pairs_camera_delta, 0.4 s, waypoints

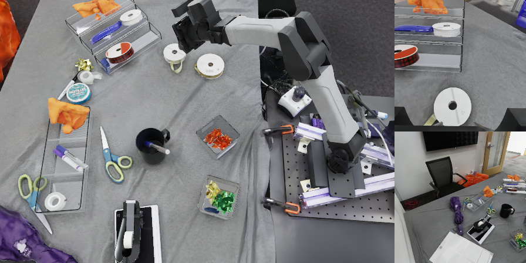R -40 -304 1047, -57 -23 79, 70 -63 32, 44. Camera 886, 1 -45 -89

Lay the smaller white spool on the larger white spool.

position x=-25 y=-9 z=+68 rotation rx=+1.8 ry=-1.5 rz=-0.1 grip=-1
